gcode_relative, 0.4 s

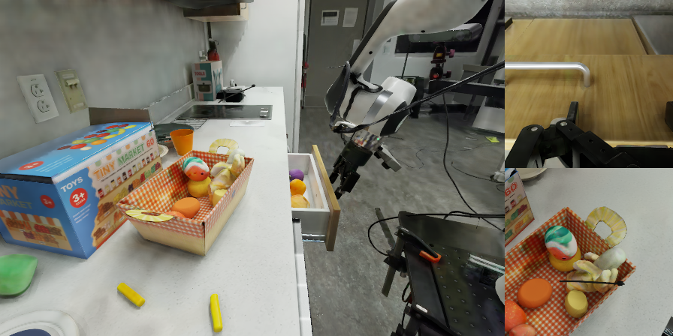R 397 -247 128, 34 8 -94, -28 96 -2, 84. Camera 375 451 546, 34 -82 -46, -93 -38 -2

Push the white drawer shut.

G91 G1 X66.2 Y19.7 Z0.7 A2.1 B-7.2 C-0.4 S83.5
